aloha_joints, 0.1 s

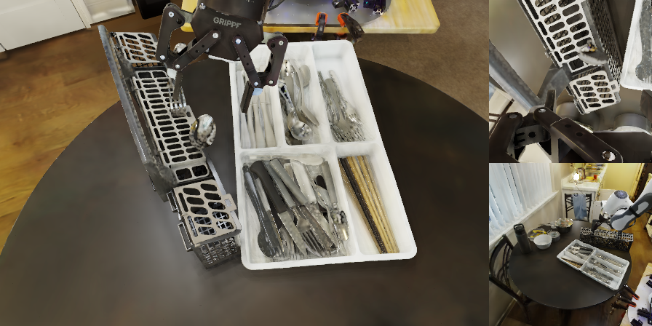R joints -8 4 -14 -140 -29 173 3, 568 -205 242, 44 -27 -86, 0 96 -30, 84. Camera 825 -152 569, -46 -2 -89, -2 100 -1
[-0.145, 0.067, -0.241, -2.435, -0.503, 3.028, 0.051, 0.96]

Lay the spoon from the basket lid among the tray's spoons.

[-0.141, 0.139, -0.276, -2.432, -0.575, 3.102, 0.113, 0.66]
